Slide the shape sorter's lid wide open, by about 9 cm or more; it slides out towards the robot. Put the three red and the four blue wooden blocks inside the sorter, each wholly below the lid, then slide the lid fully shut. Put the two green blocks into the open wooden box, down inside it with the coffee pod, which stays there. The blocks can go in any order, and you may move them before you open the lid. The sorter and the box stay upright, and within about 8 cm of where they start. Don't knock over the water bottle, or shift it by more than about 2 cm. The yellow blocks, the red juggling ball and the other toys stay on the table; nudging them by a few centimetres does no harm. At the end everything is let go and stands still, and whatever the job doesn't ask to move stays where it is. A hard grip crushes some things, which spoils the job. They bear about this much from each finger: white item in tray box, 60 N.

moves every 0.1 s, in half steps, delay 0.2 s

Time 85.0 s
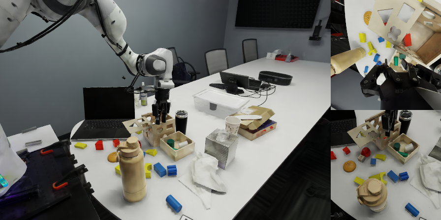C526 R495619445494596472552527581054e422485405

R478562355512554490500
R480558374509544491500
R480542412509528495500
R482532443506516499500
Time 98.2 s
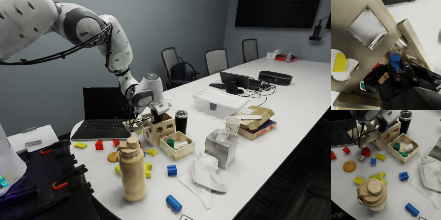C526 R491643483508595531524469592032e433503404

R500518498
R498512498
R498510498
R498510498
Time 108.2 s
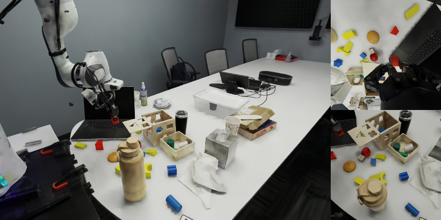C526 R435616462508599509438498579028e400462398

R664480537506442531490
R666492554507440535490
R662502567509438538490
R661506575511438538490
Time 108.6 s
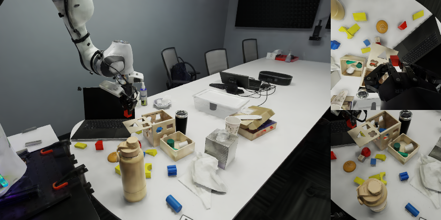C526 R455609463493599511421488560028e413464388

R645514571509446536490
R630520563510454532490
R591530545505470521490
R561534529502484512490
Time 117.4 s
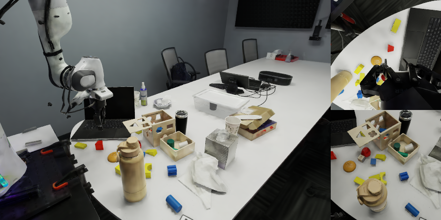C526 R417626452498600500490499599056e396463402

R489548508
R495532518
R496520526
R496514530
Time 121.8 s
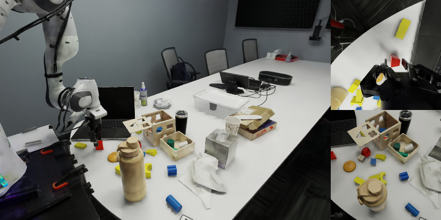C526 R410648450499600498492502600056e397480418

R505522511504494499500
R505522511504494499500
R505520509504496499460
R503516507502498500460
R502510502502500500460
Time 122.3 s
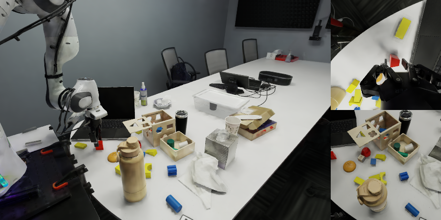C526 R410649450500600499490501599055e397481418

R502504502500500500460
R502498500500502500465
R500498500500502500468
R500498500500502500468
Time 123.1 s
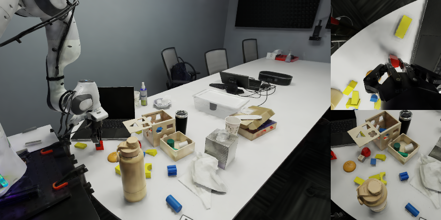C526 R411651451500600500489500599032e398483419

R527372498
R533352493
R544350490
R550354487
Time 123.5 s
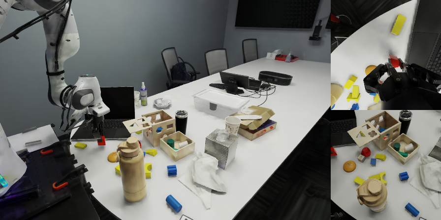C526 R414643454500600502490498599032e398477415

R560368488490488499490
R566380489488476496490
R585392498483452490490
R604400509478434487490
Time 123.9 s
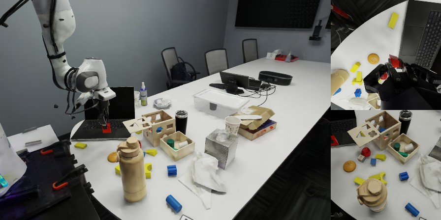C526 R424625456501600501487499599032e396465403

R627414518476424482490
R644426524475418480490
R658440528473416480490
R665452532473416480490
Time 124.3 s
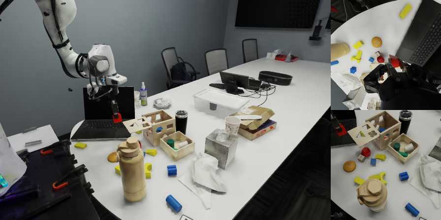C526 R439612460508600496456507590032e396460397

R673462537471416480490
R676470541471416478490
R671488545471418478490
R667500548473420478490
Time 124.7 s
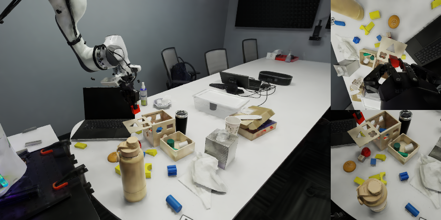C526 R463603465521597492424521561032e401463398

R638528540478444485490
R615550532485468490490
R579556525491484493490
R555550522493492495490
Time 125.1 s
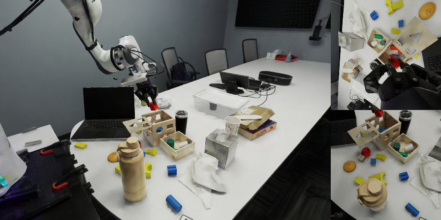C526 R485603471532595493410533529032e408470403

R531530521497496495490
R520510519499496496490
R512496514
R509488509
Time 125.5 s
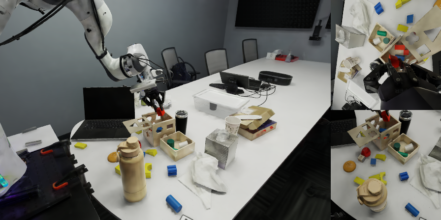C526 R493612473533594491409534524032e413478407

R507488505
R506488503
R504492501
R502494498
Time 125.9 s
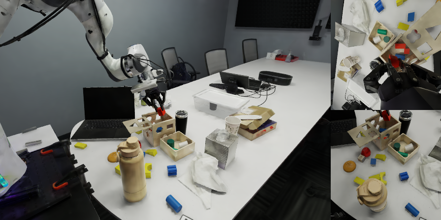C526 R494612474533594492409534523032e414480408

R500496498
R498496498
R498496498
R498496498
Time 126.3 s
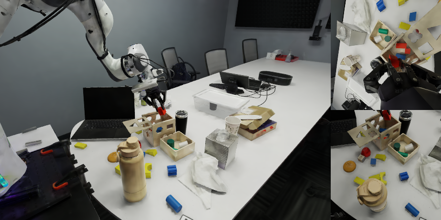C526 R494611474534594492409535522032e414480408

R498496498
R498496498
R498496498
R498496498
R498496498
R498498498
R497498495
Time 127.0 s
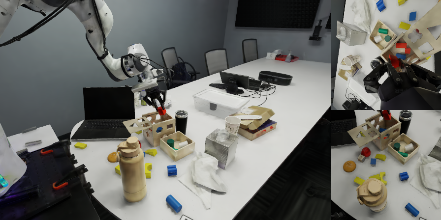C526 R494611475534593492409535522032e414479408

R497500495
R499500496
hold
hold
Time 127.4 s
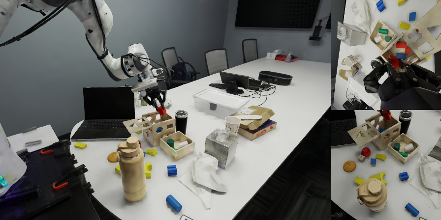C526 R494611474535593491409536523032e414479408

R505512505
R515524510
R519550509
R525574508
R527596510
R531606512
R532608519
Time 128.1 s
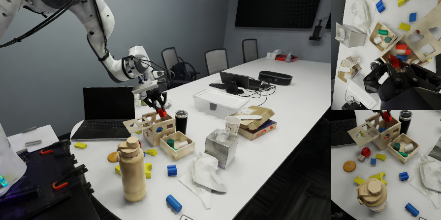C526 R495615473534594490409535523032e415482409

R533606521505500497490
R531592523505498495490
R529578522505498495490
R525568524505498495490
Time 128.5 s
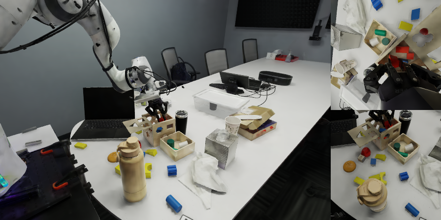C526 R496628472532594488409534523032e418490412

R523562521505498495490
R521560521507496495490
R520560519507496495490
R520558517505496495490
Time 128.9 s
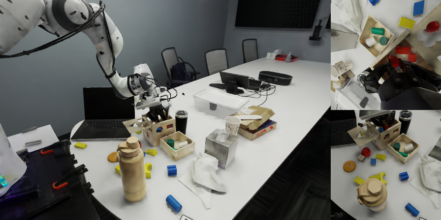C526 R497636472532594488409534524032e420497414

R520556517505496495490
R514544514505496495490
R511532510505496495490
R507524507505496495490
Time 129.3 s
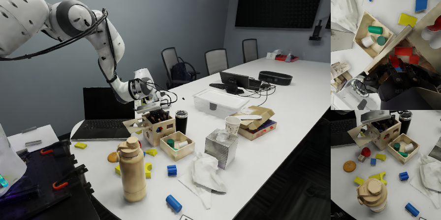C526 R498641472532594488409534524032e421501415

R505518505505496495490
R505516505505496495490
R505516505505498497490
R503516505505498497514
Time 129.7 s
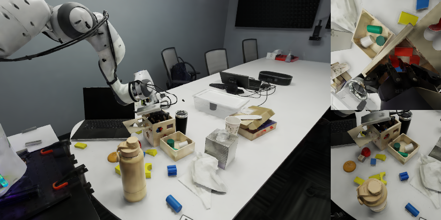C526 R498643472533594488409535524032e421503416

R503516507505496497510
R503516507505496497510
R503516507505496497500
R504514503
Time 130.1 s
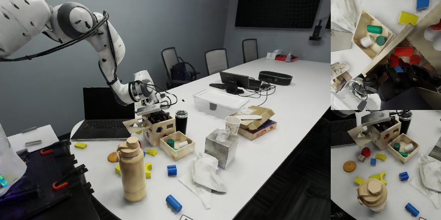C526 R498643472533594489409535524039e421503416

R502512502
R500506502
hold
R501498504
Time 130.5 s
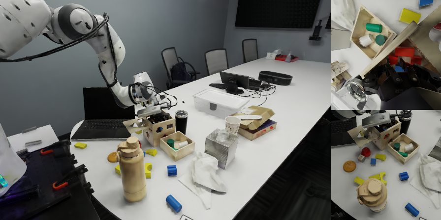C526 R498645472534593491409536523042e421504416

R502496502
R502496500
R502496500
hold
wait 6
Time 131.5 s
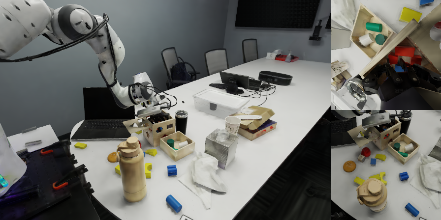C526 R498645473535593491410536523042e421504417

R495486495
R489472490
R489450490
R488430488
R488412488
R488400488
R486382486493500503500
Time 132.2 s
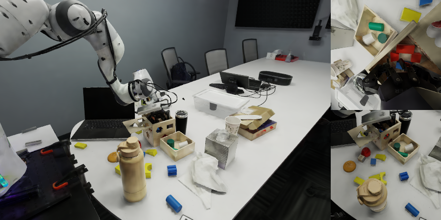C526 R499639474536593493410536524042e420500415

R484368484493498505500
R474384472493510507512
R463404458494522511512
R453438447498556516509
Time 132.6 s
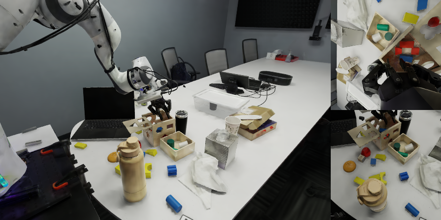C526 R501623475537593493411538527043e418490412

R450462440501586520500
R446480438503606521500
R446490438505616521500
R450492440505620521500
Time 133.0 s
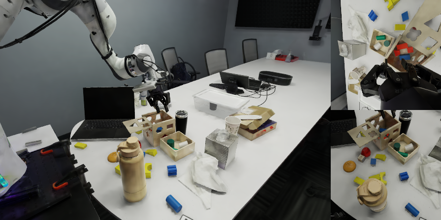C526 R497612469527595484421531553053e415482408

R456492439505622519500
R460492438505624519500
R460490438505624521500
R458488440508624517500
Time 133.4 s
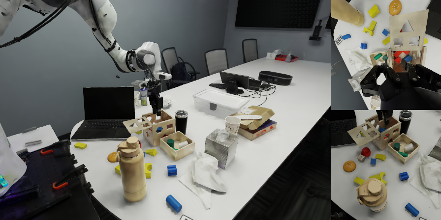C526 R489612460504598479465521591053e416480406

R454488437510624514500
R449486434513624508500
R444484436516624502500
R444484436517624496500
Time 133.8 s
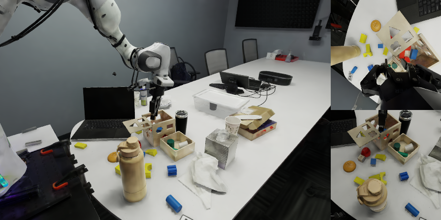C526 R485612453485598488526516595053e418477402

R441484433517624494500
R441484433517624494500
R441484431517624492500
R446488436517624492500
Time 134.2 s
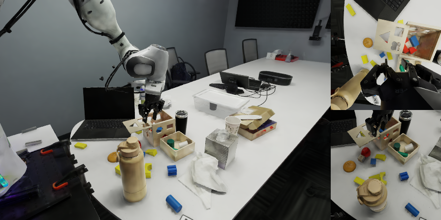C526 R480612445485598508579507561053e415469396

R450494442517624492500
R452510451513596496500
R460524456508566497500
R473560466504536499500
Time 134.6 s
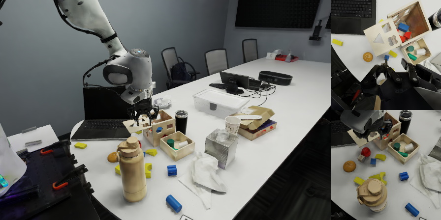C526 R474613437499597523600501501053e410463391

R486590474504518499500
R495620481
R502640488
R510624499
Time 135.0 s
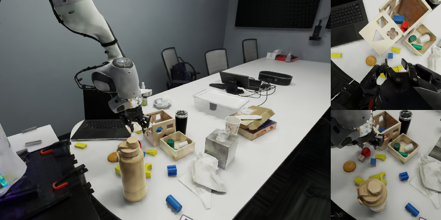C526 R468620432506597525598500478053e414465390

R517602508
R518566515
R518534517
R516514518
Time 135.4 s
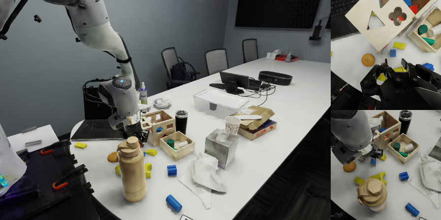C526 R467636428505597525597501477053e426476390

R514504516
R510502514
R509504509
R507506507
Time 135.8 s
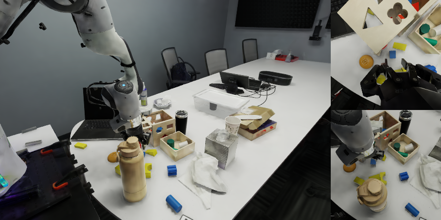C526 R468639430505597525597501477053e429479391

R506506503
R502506500
R500504500
hold
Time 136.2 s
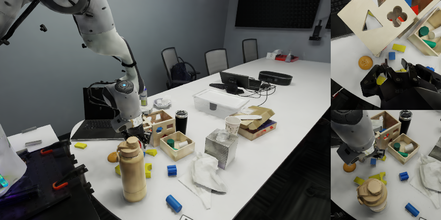C526 R469639431506596526598500479053e430480390

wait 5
R502510502500498500500
R503524507500496500500
R504544513
R506562517498494500500
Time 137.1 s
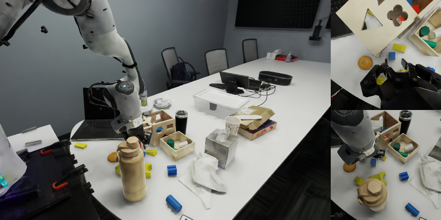C526 R469640431506596526598500479053e431481391

R506570517
R508574517
R508566515
R510558514
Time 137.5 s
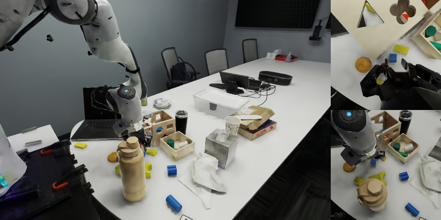C526 R469646433505597526598500482053e433487392

R509540509
R509524507
R507510505
R506504503
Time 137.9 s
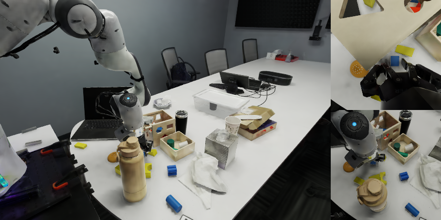C526 R469654434504597525598500482053e436494394

hold
hold
hold
hold
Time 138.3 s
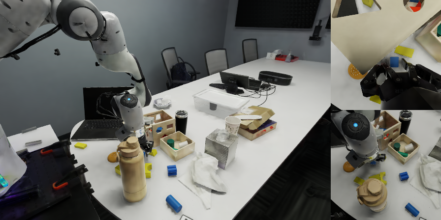C526 R470655435505597525598500482053e437495394

hold
hold
R498500500500500500460
R500500500500500500460
R500498500500500500460
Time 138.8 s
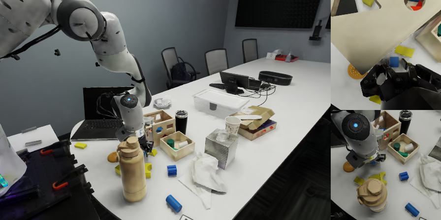C526 R470655435505597525598500482052e437496394

R500498500500500500460
R500498500500500500467
R500500500500500500471
R500500500500500500471
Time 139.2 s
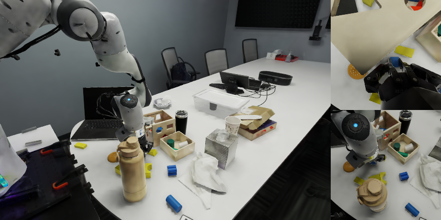C526 R470655435505597525598500482029e437496394

R493486493500500500471
R488474486
R487442478
R488410472
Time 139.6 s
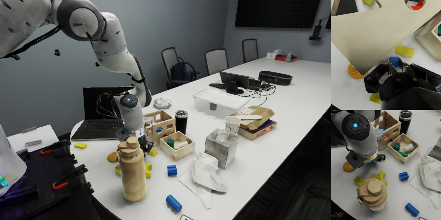C526 R470655434505597525598500482029e437495394

R488378474
R487356478
R485340490503502505490
R482334499503502507490
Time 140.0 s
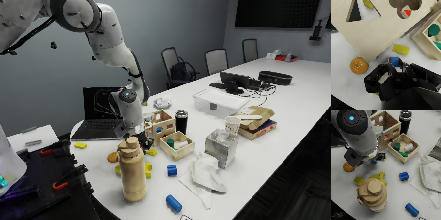C526 R471647432507597524598497483029e434488393

R477336507503502508490
R470342512503504510490
R476376541495504522490
R488408569490506531490
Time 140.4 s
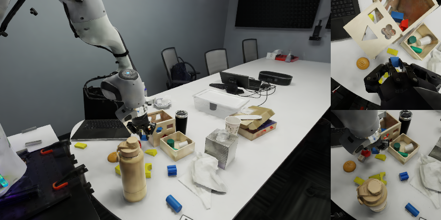C526 R475626435509596525598495483029e421472392

R508442600483508538490
R529468625478508541490
R549486638474508541490
R565502642472508540490
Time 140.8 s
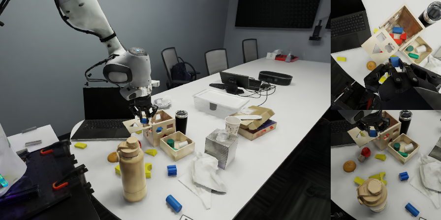C526 R475611448497597523598507483029e410465394

R567520625471508536490
R566532606471506532490
R552546564477506523490
R538552530482504514490
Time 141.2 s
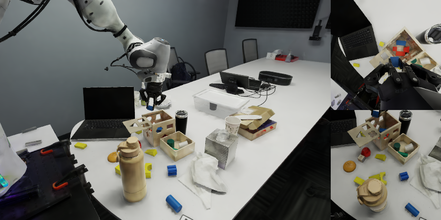C526 R481606471479596516595524480029e414475403

R526542500485504508490
R514524486487504506490
R506508483489504507490
R503498480489504505490
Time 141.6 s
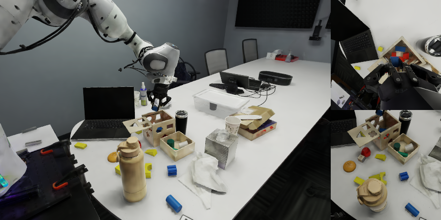C526 R486613479474596512594528479029e420489410

R501494478489504505490
R499496476489504505490
R499498480491502505490
R500500486495502503490
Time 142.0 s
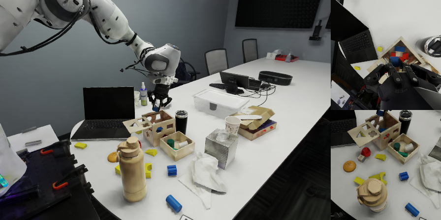C526 R486613479473596510593529478029e421491410

R501502492
hold
hold
R497502504
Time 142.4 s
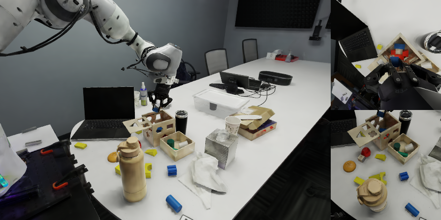C526 R487612477471596508592530476029e421491410

R497500504
R497500504
R497500504
hold
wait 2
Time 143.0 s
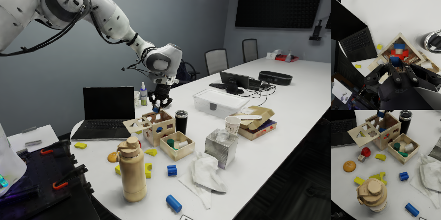C526 R487613477471596508592530476029e421491410

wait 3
R505512507
R510524514
R506550515
R500572514
R494588511
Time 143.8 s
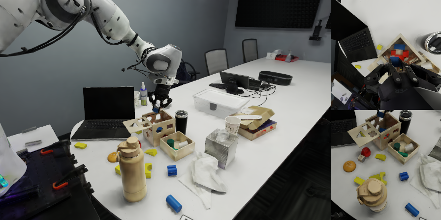C526 R487614478471596508593530476029e422492410

R496594512
R500588512
R504578513504504499490
R508564513506504499490
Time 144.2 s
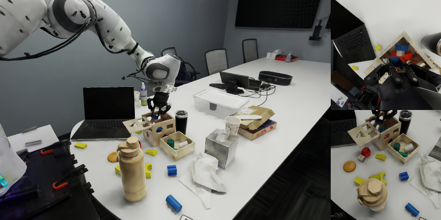C526 R484626478471595505593530477029e423499413

R512554514506504499490
R514546514508506499490
R514544514508506499490
R512542514508506499490
